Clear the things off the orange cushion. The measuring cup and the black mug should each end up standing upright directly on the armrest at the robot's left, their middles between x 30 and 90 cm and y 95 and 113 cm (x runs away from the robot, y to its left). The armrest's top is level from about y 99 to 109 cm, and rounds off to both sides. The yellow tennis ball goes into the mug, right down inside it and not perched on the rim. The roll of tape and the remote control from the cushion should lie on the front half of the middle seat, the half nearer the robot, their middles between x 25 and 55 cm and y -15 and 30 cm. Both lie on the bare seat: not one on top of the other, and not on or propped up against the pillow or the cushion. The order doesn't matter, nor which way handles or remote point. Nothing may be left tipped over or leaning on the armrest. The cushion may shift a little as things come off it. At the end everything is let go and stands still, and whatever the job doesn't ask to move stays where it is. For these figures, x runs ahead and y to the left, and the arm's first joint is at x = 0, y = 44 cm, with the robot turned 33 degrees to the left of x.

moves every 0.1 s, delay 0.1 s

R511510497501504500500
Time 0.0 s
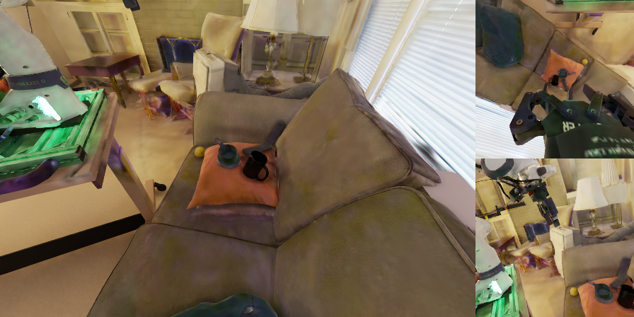C543 R444510372517599497466508594089e316419378

R522519494502509500500
R533528491503513501500
R531526492503512501500
R534528491503513502500
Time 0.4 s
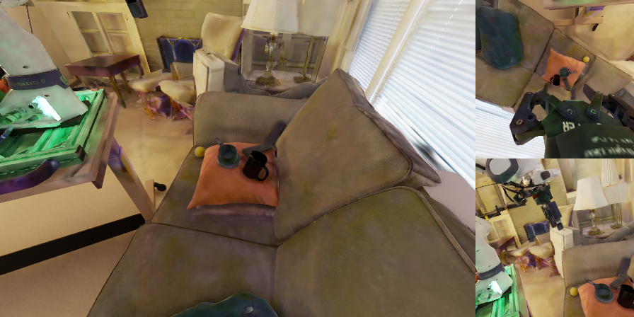C543 R448516370517599498473507596089e323417379

R537529492503514501500
R541531492503515501500
R535525494502513501500
R535528495502513501500
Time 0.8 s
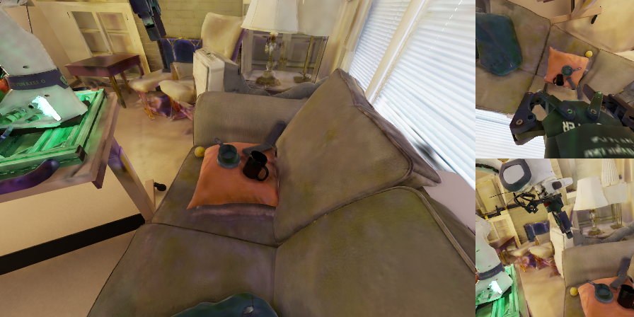C543 R457525368515599498485504599089e337413381

R537530497503514501500
R539533498504516500500
R533528497503513500500
R533531498502513501490
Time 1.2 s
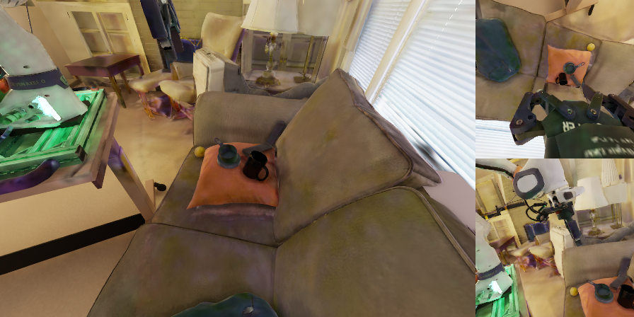C543 R464534368514599500497501600089e352413383

R533533500502514501490
R536536502503515500492
R531530501502513500500
R530533503502513500491
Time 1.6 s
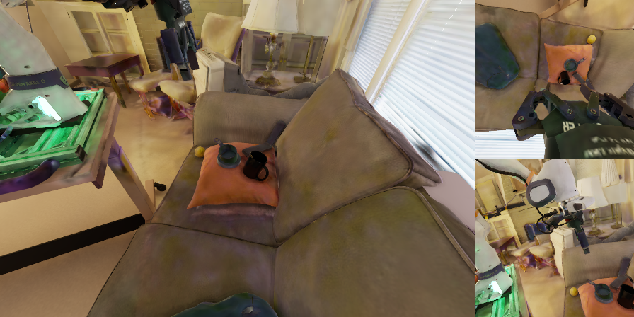C543 R471544369513599501510498600078e365414385

R529535505502514500491
R530539508502515500493
R526533507502513500500
R525536510502513501492
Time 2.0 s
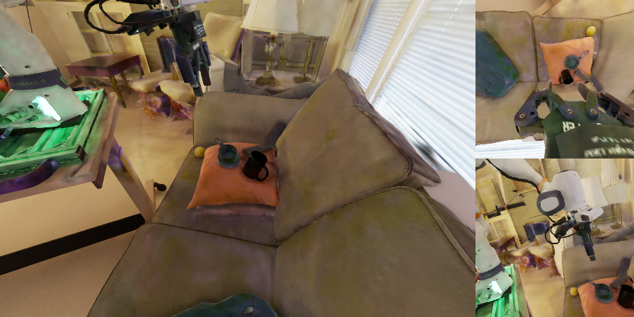C543 R477554370513599501522496597070e378418389

R524537513502514500491
R524541515503515500492
R521534513502513500500
R518536515502513500492
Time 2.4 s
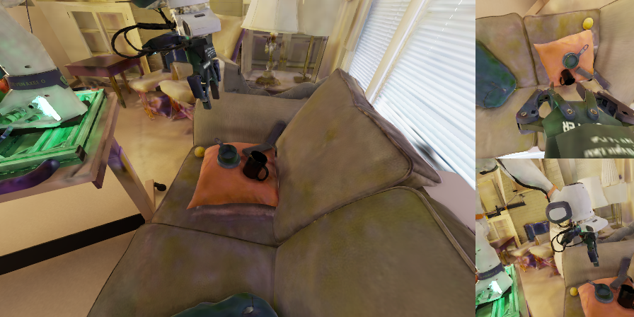C543 R481565374512599503534494594061e388423392

R517537517502514500492
R516540521503516499494
R514533518502513499500
R512534519502513500500
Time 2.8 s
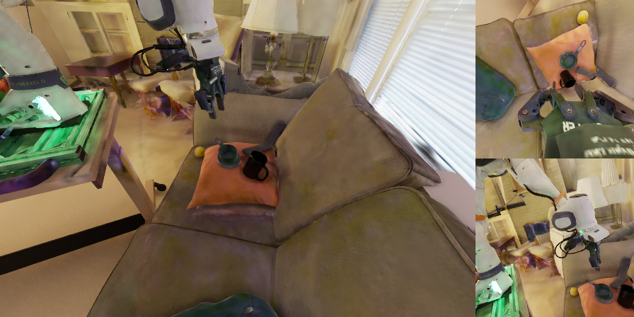C543 R483574379511599503544492590053e396428394

R510535521502514500500
R509537525503516499500
R509531522502513499500
R506532523502513499500
